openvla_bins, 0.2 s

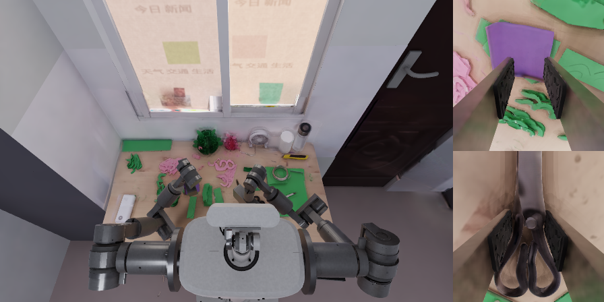R 106 314 1292, 3 55 83, -66 -61 43, 31. L -188 173 1313, -4 36 93, 33 88 -33, 28. Camera 1276, -3 -55 -84

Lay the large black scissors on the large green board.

129 124 121 128 128 128 0 128 128 128 128 128 128 74
